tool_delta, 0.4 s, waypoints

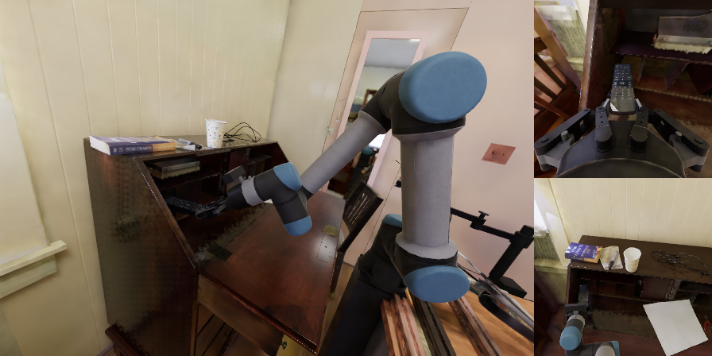R -136 309 508, -78 60 18, 23 0 97, 47. Camera 422, 6 32 95, 98 -17 0

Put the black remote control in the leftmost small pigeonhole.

R462504564500501499460
